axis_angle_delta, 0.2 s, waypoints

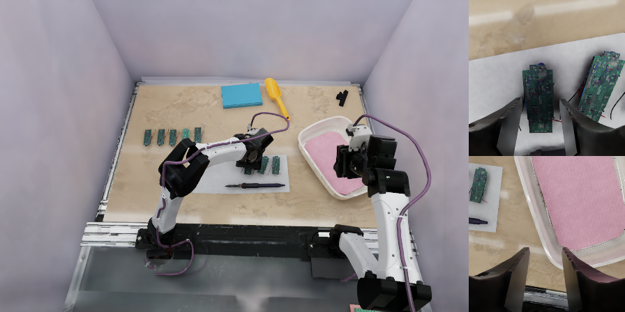R 229 -296 212, 68 13 -72, 19 -98 0, 39. L 312 7 20, 40 -4 -92, -12 -99 -1, 45. Camera -163 24 977, 47 4 -88, 5 -100 -2

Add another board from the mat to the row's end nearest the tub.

right position: 0.0 0.0 0.0; rotation: -0.25 -0.97 -0.07 0.1; gripper: 4.0
left position: -0.2 0.2 0.1; rotation: 0.42 0.37 0.83 0.6; gripper: 1.4
